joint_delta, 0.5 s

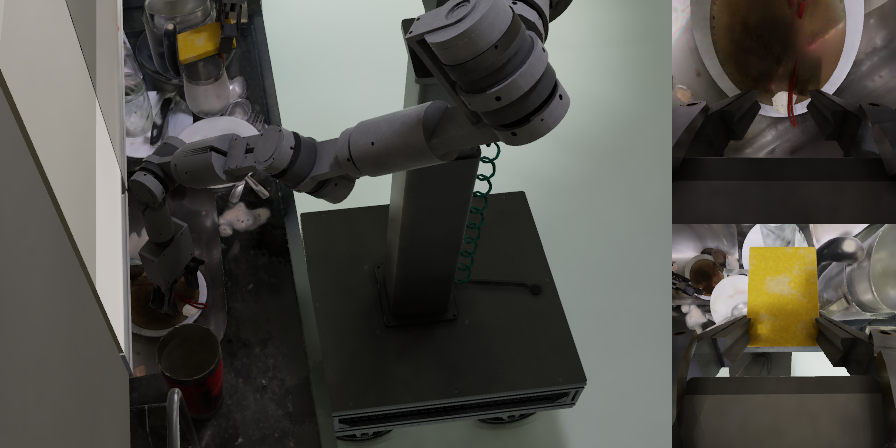R joints 129 -88 -110 -112 17 130 47, 434 -197 365, 25 1 -97, 4 -100 -1, 64. L joints 37 107 -21 -3 -65 51 1, 563 178 52, -2 -2 -100, -61 -79 3, 53. Torso joints 192. Base. Camera 374 1047 1429, -7 -59 -81, -99 12 0

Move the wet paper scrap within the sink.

R515496508493504524499496 L500501476502524496499501 T486 B500500500
